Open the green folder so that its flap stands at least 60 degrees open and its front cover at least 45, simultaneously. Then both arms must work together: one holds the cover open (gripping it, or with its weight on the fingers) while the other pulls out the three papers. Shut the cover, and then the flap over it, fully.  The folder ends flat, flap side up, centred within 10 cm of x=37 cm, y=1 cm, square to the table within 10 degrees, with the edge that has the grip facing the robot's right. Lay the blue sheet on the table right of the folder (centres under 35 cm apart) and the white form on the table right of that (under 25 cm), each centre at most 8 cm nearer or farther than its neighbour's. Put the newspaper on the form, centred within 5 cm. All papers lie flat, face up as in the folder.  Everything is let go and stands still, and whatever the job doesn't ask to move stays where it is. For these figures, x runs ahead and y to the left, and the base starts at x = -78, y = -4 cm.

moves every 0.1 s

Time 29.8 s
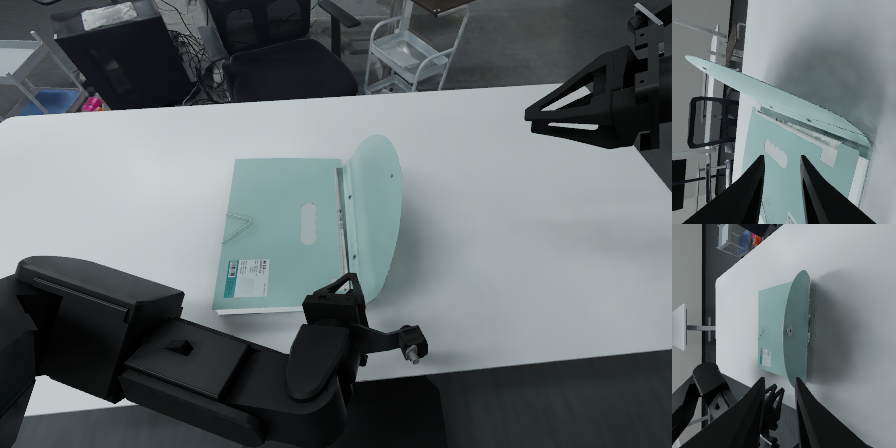C559 R556559319432564537570571506023e622575255 L507607288527548584517583447027e422582280

L493545477504487520500
L498543491504489517500e514535438
L501531501504492512500
L498530500500494510500
L497517502501498506500e503506484
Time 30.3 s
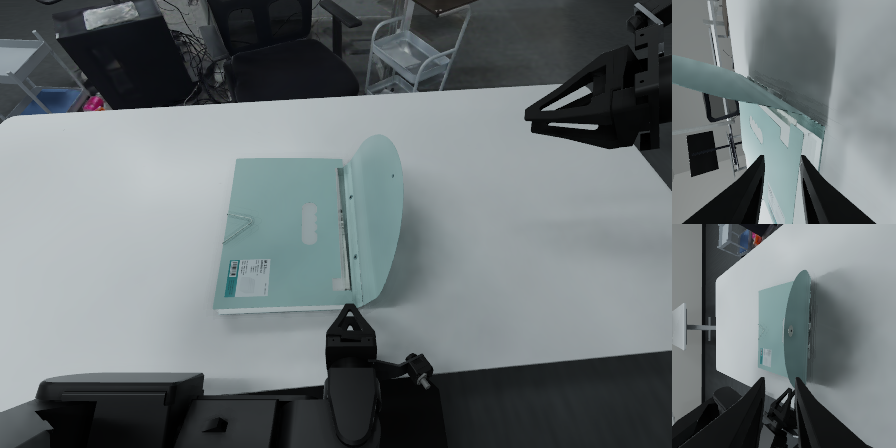C559 R556559319432564537570571506023e622575255 L506623282502544590502590456027e426600251

L497509502500499503500e500504486
L496507497498498502500
L498504499
L499504499
L499503499
L499504499
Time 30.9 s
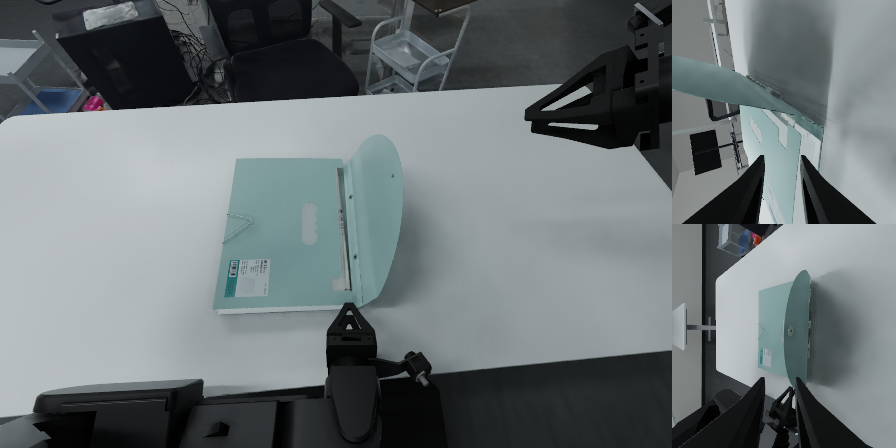C559 R556559319432564537570571506023e622575255 L506624283500545590501590455027e426601249

L499503499
L499502500
hold
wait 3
L500508500
L501517500
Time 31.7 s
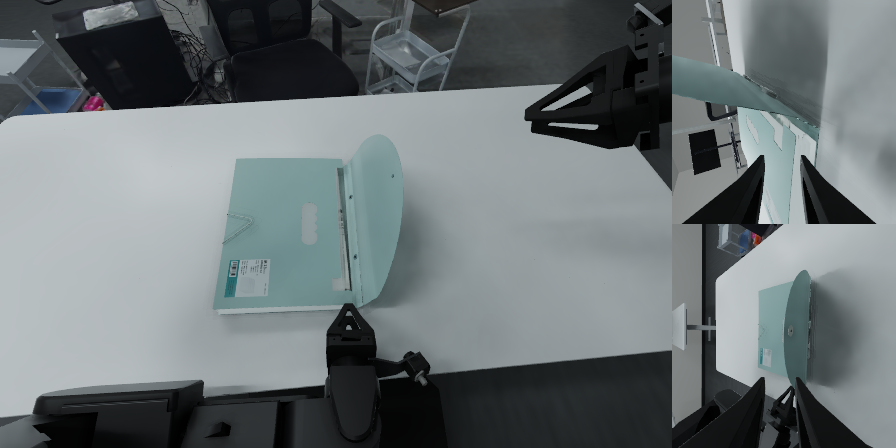C559 R556559319432564537570571506023e622575255 L505626283500545589501589455027e426602248

Re510488498 L500521503500501501500e499505478
Re514485497 L499519506e498505474
R505502500 L495512511
L498503519
R498500501e511486498 L499495523e500500497
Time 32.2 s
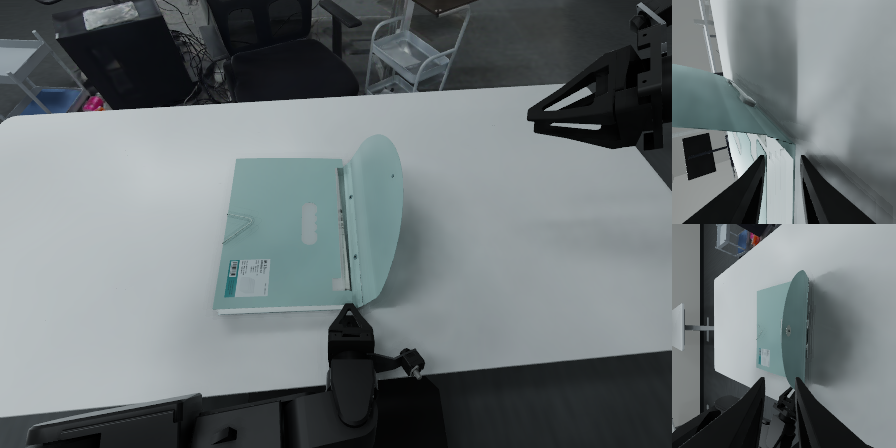C559 R556559319433565537571570505023e625572254 L506633285501547588501588453027e426603242

R497499500e514482497 L497494523e499501493
R504501499 L496496510
L500498501
R498500499 L501498499
R498500499 L502498499
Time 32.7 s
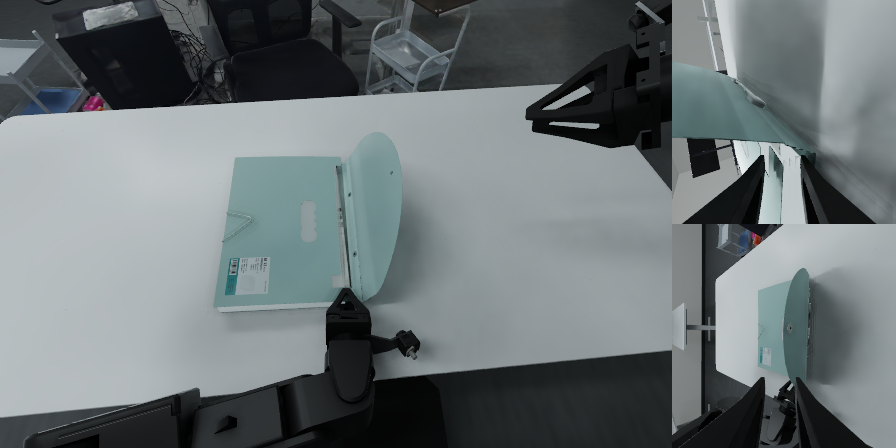C559 R556559319432564537570571506023e628568253 L505632291500545589500589455027e426603240

L501498499
L501498499
L501498499500501499495
L501498499500501499495
L499499500500500500492
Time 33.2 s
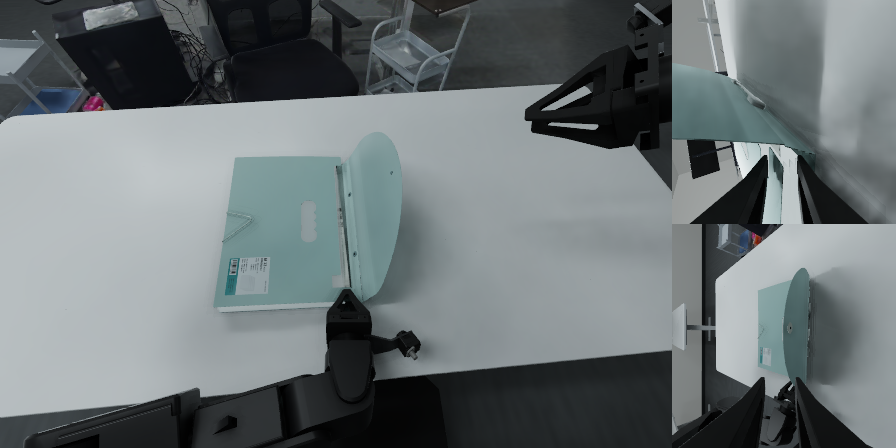C559 R556559319432564537570571505023e628567253 L505632291500545589500589455022e426603240

L499500500500500500492
L499500500500500500492
L499500500500500500493
L500500500500500500495
L500500500500500500495
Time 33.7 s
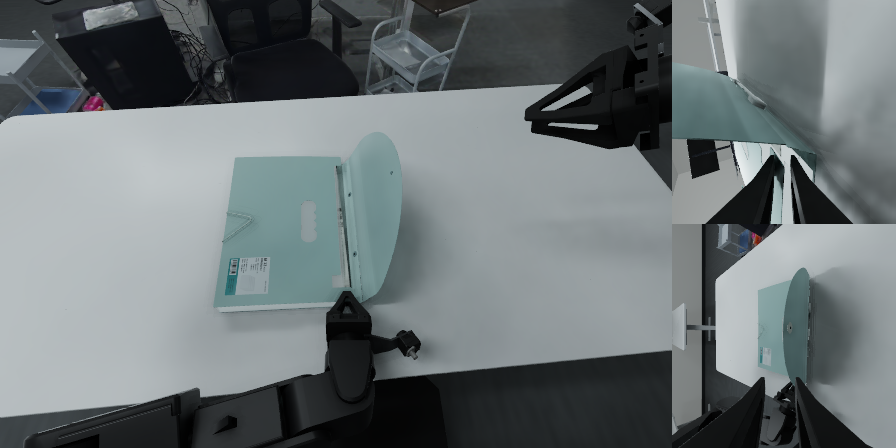C559 R556559319432564537570571505023e628567253 L505632291500545589501589455012e426603240

L500500500500500500495
L500500500500500500495
R493502501 L499496500502500498506
R486504502 L498492500504500496500
R466509504 L496483499508500492500
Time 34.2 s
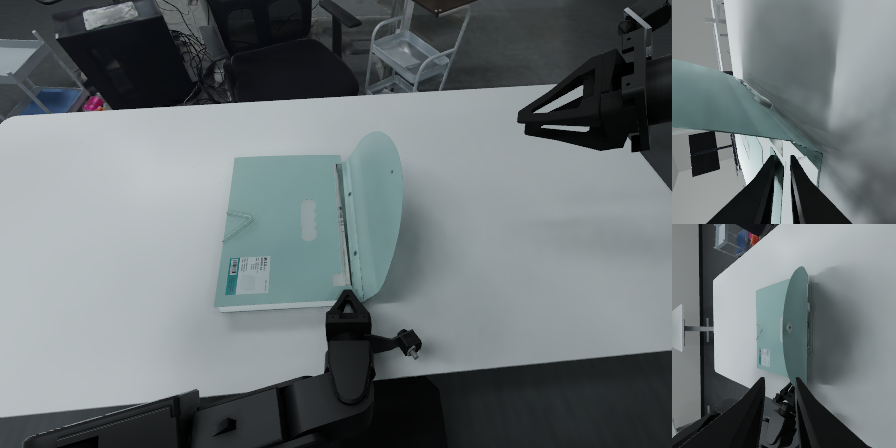C559 R554560320433565537571570504023e628567254 L505630292501543590503590457012e426603240

R449513506501500500500e476507537 L493475499511500488500e488498481
R434516504e465511546 L489468498514499484500e486497477
R432517502500497499500 L486464498515496481500
R429518505 L483464500515496483506
R428518504500497500500 L480464501515495483500
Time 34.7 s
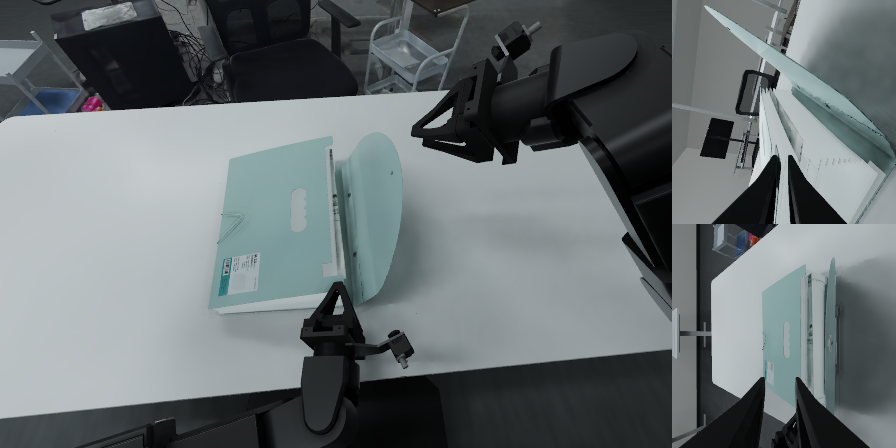C559 R524570324435565539572569504023e608573276 L501613290507513599534593485008e420602232

R433520508 L477465501515493482500
R433521509499500499500 L475467501514492483506
R438521509 L470467500508495480500
R441519507e441516514 L464465500503498478500
R460514507e457513506 L457463500502499477500
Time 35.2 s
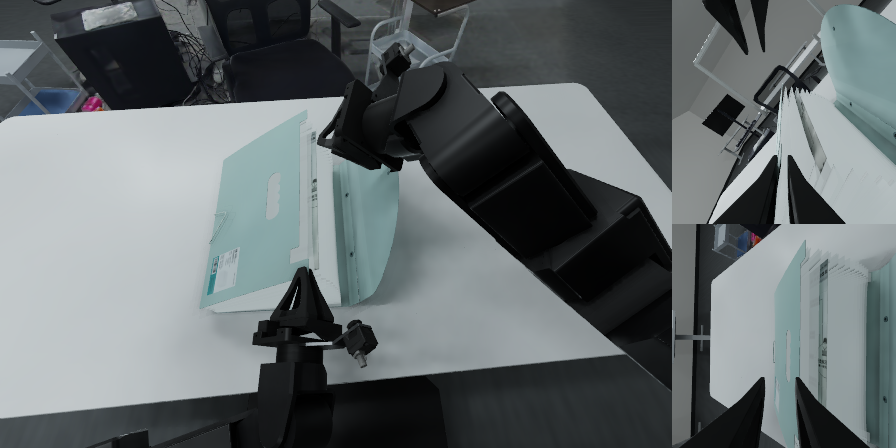C559 R495577328436565541573568505023e583579287 L487596290500496600567575503008e413599228

R472513502497501500500 L456464499502499476500e467480495
R488511501 L458470498501499478500e469480496
R496508501 L459476497501499481500
R497505499 L471485498501500487500
R496505499 L483491499500501493500
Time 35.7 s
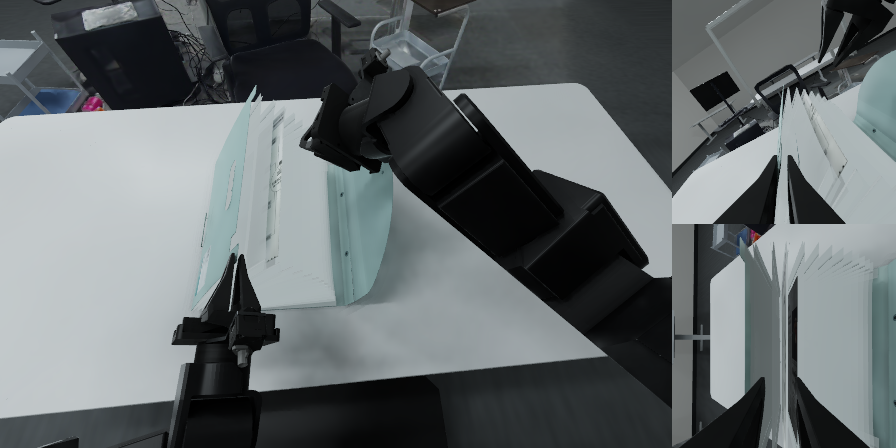C559 R491579329437566540573568504023e578581288 L470584289497494600587549505007e400591228

R496505499 L494496500499501496500
R496505499 L497499500
R497503499
hold
hold
hold
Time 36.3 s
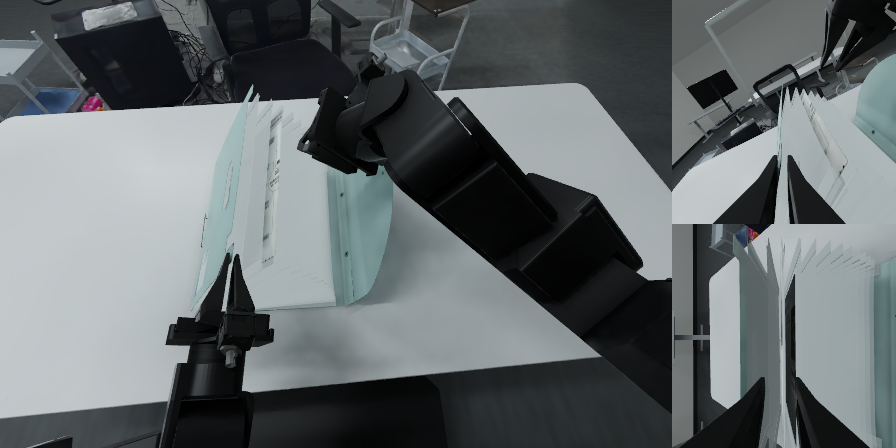C559 R490580329437566540573568503023e577582288 L468584289498494600588547504007e399589228

hold
hold
hold
R498505500
R495510500500499500500
R489522499499498500500
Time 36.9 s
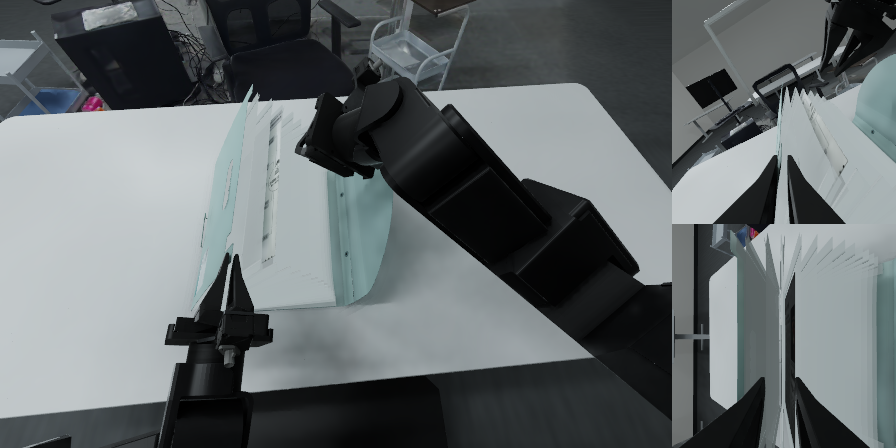C559 R488582329436566540573568505023e576583286 L468584289498495600588547504007e399589229

R484530500
R480534498
R477531497
R481520498
R485512499
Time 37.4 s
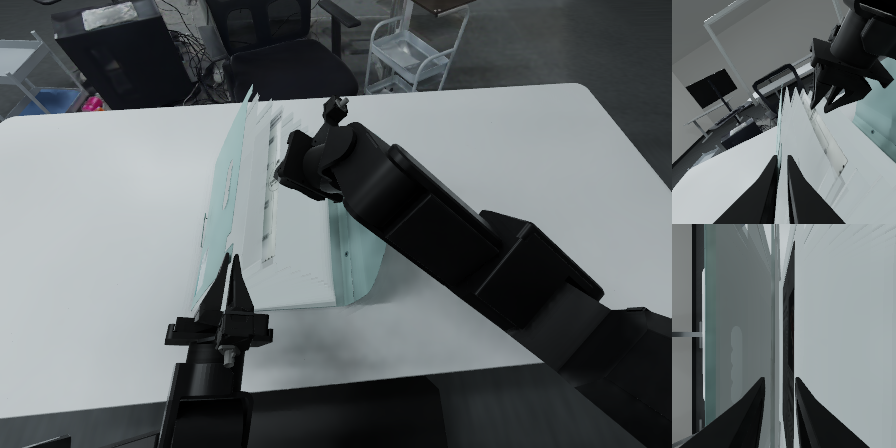C559 R478595328436566539573568504023e569590281 L468584289498495600588547504007e399589229

R490506501
R490503500
R494501499
hold
hold
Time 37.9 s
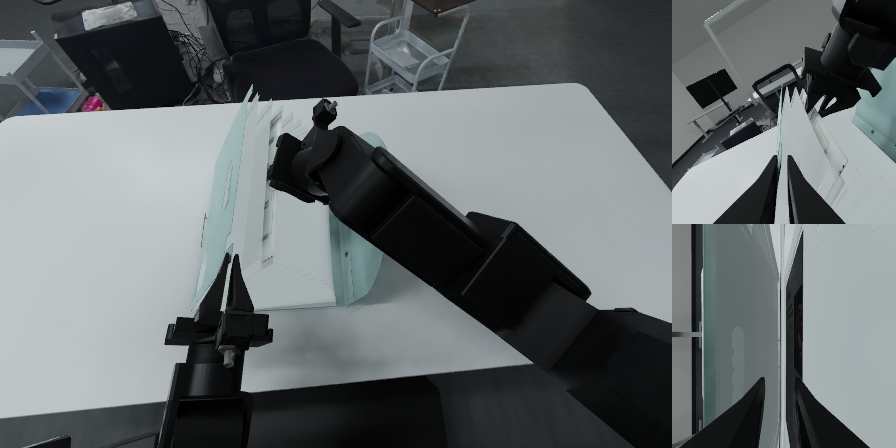C559 R475596328436566539573568504023e566590281 L468584289498495600588547504007e399589229

hold
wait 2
R501501501500499500477
R501501501500499500477
R502501501499500500490
hold
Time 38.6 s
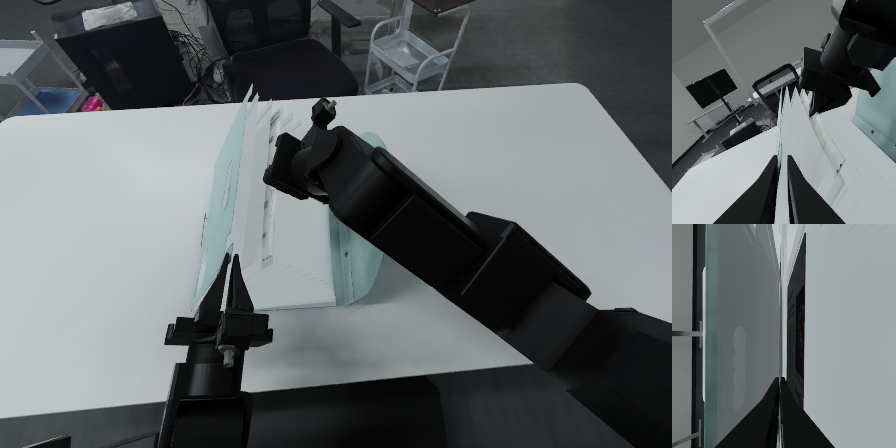C559 R475596328435566539573569505001e566590281 L468584289498495600588546504007e399589229

hold
hold
R507494501
R512489501
R523477502
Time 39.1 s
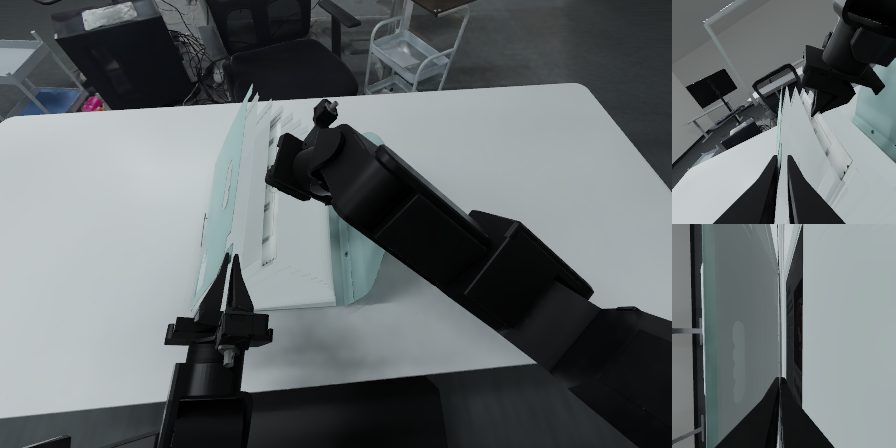C559 R476595326435567535573568504001e568589282 L468584289498495600588547504007e399589229

R533467506
R544453510504502500500e532480515
R549446509504502501500e535474516
R551441510505502501500
R551440508505501501500
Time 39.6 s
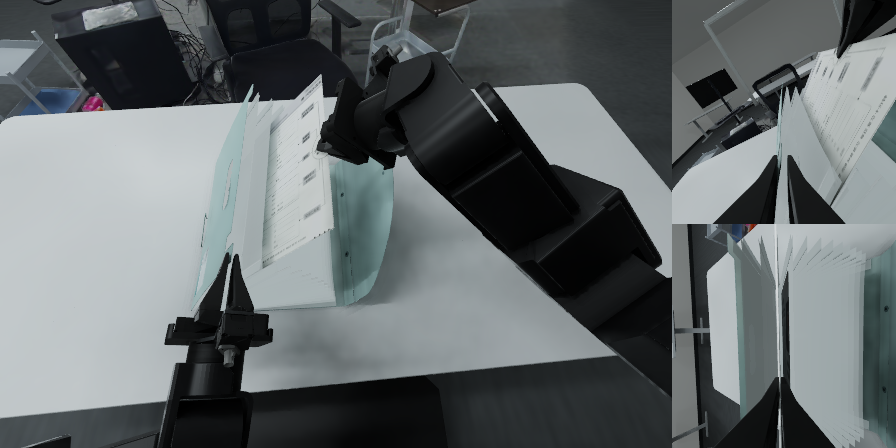C559 R495578328436568535573568502001e581580288 L468584289498495600588547504007e399589229

R547441508505501501500
R542446504504500501500
R528457502505499501500
R518469502505500501500
R506484498503499501500
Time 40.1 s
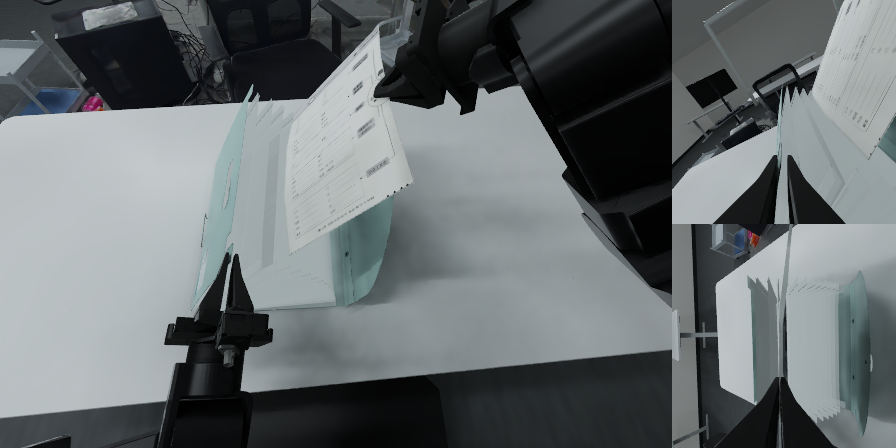C559 R513558331437568537573568502001e596565293 L468584289498495600588546504007e399589229

R501490498503499501500
R500491498503499501500
R500491498503499501500
R500492498503499501500
R500492498
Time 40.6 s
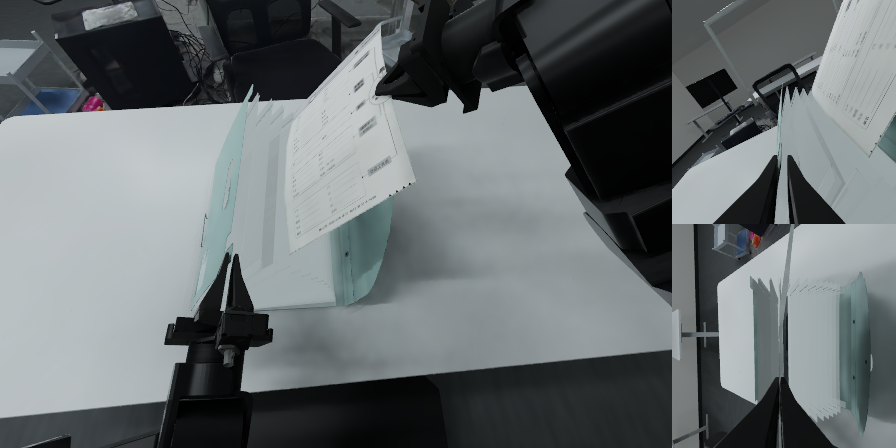C559 R513557331436567538573568503001e596565293 L468584289498495600588546504007e399589229

R500494499
R500496500
R500497500
hold
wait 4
R508499499
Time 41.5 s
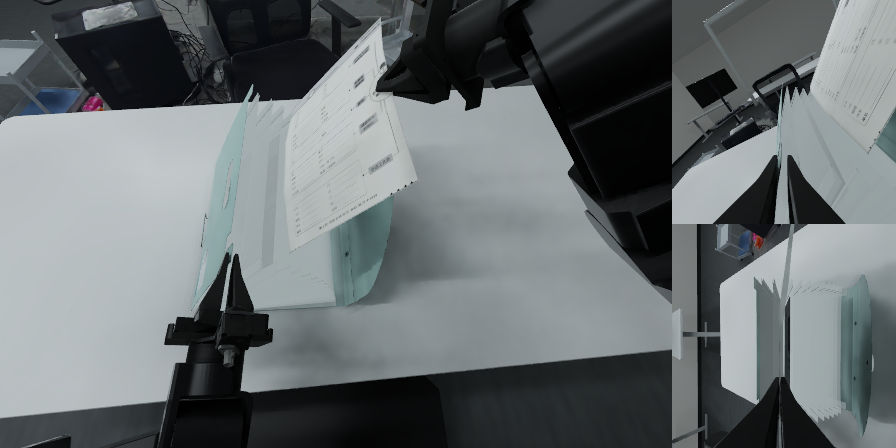C559 R513556330435566538573569504001e598564292 L468584289498495600588546504007e399589229

R515499498500501501500
R536500498500504503500
R550502495499505504500
R565506494498508505500
R568502493499508505500
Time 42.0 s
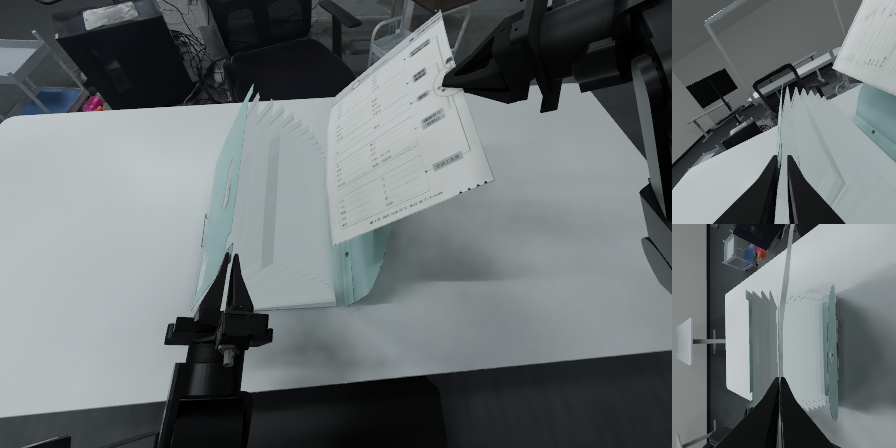C559 R532554329434562542569572501001e610567280 L468584289498495600588546504007e399589229

R569502493499509506500e541509440
R569502494500509505500e537505439
R573504496500511504500
R571506496498509506500
R571518500497509506500
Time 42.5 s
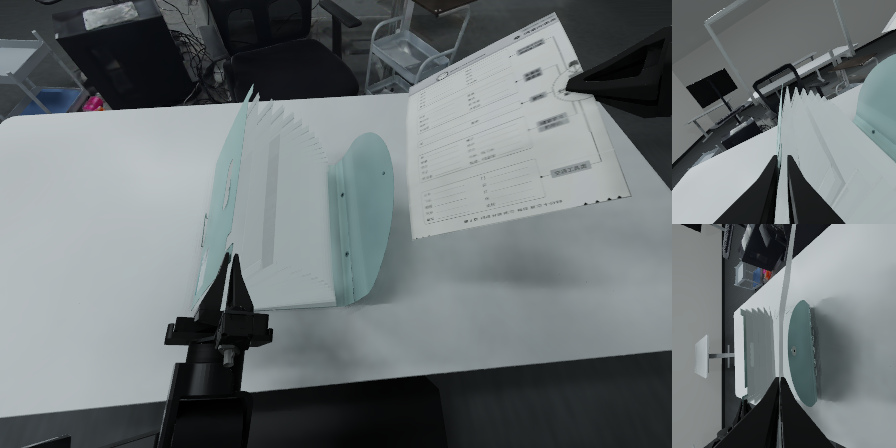C559 R568552325433554552561579497001e627571249 L468584289498495600588546504007e399589229

R572528502496510505500e515501440
R564545502495507504500e512499444
R562555503495506500500
R555563503494504502500
R550566503494504503500
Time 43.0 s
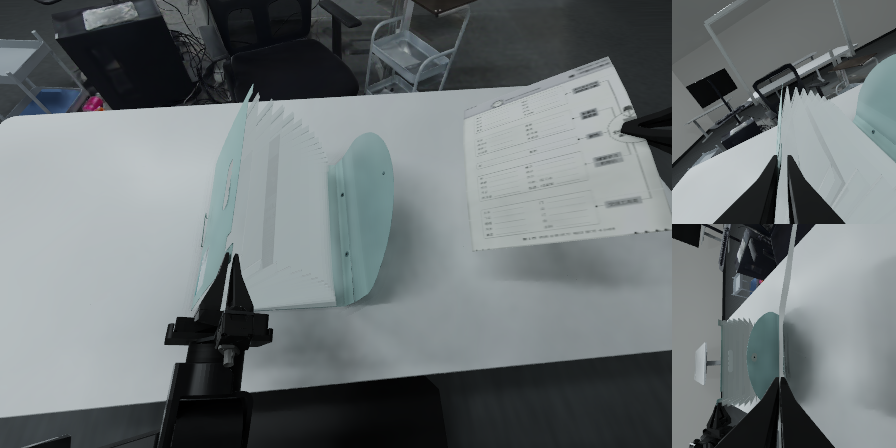C559 R594570326434552555560580496001e631572227 L468584289498495600588546504007e399589229

R550569503494505503500e499502480
R549570502494504503500e501498487
R542570499492504502500
R533568499493504501500
R514565496494502501500
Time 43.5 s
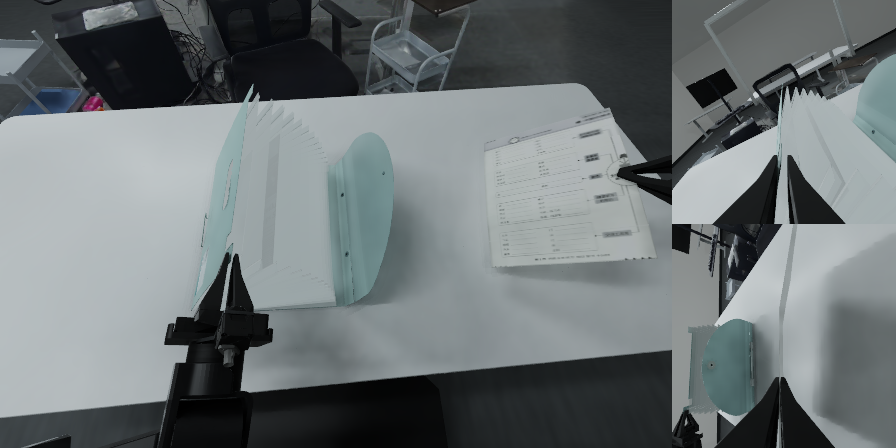C559 R613595328436552556560580494001e630574223 L468584289498495600588546504007e399589229

R499564495494502503500
R500558494495501502500e492510502
R510554492495501502500e496504504
R518552491494502501500
R519552492494503501500
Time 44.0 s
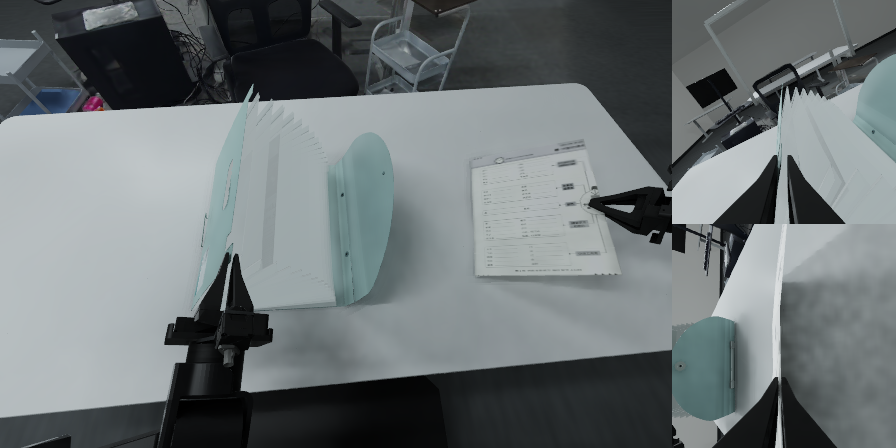C559 R615612327434550556558581495002e627577225 L468584289498495600588546504007e399589229

R514554491494502500499
R509557490493502501500
R505552489492502501500
R502547489492502501495
R498536488493500501509
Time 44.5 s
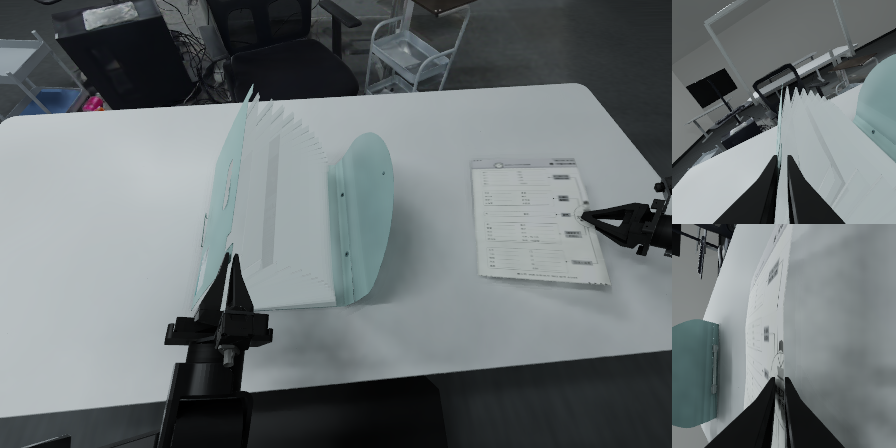C559 R622626328436550558558581494008e625579231 L468584289498495600588546504007e399589229

R496529488493500501508
R495522489494500501506
R494514493497500501500
R495514493497500501500
R494514493497499501500
